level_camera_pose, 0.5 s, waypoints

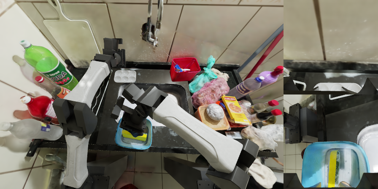R -26 510 67, -47 83 -31, 11 40 91, 38. L -141 519 482, 3 63 77, 100 -1 -3, 46. Camera 625, 0 89 45, 100 0 0
R494627267453583469511540591038 L465630371503563577600499497046

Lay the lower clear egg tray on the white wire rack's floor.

R518605289430570516540519590038 L468631363503563578600499497046
